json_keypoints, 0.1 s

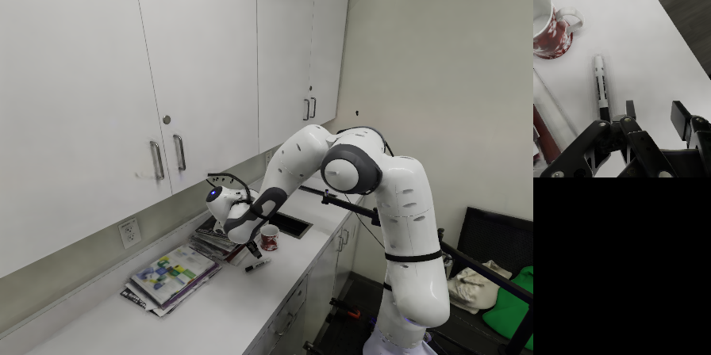R 526 -59 155, -17 -41 -89, -87 49 -6, 41. Camera 25 597 866, 52 -75 -42, -82 -57 0
{"arm": {"points": [547.5, -9.6, 262.5, 553.1, -74.3, 157.1, 499.9, -44.2, 153.5]}}

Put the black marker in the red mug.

{"arm": {"points": [603.4, 33.0, 191.4, 613.9, -43.9, 94.8, 555.3, -24.7, 92.8]}}
